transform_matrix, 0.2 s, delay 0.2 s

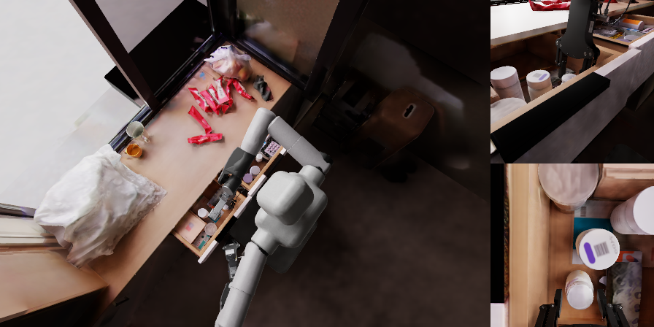R 252 125 107, 0 26 -97, 100 3 0, 44. L 133 241 75, 65 -59 -47, -67 -74 0, 0. Camera 62 206 1534, 17 -22 -96, -79 -61 0
right matrix: -0.026 1.000 -0.004 0.252 0.966 0.027 0.259 0.125 0.259 0.003 -0.966 0.107; gripper: 0.044
left matrix: 0.347 -0.671 0.655 0.133 -0.314 -0.741 -0.594 0.241 0.884 0.001 -0.468 0.075; gripper: 0.000

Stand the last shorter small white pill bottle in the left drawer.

right matrix: -0.026 1.000 -0.004 0.251 0.965 0.026 0.261 0.124 0.261 0.003 -0.965 0.139
left matrix: 0.347 -0.673 0.654 0.133 -0.314 -0.740 -0.595 0.241 0.884 0.002 -0.468 0.076
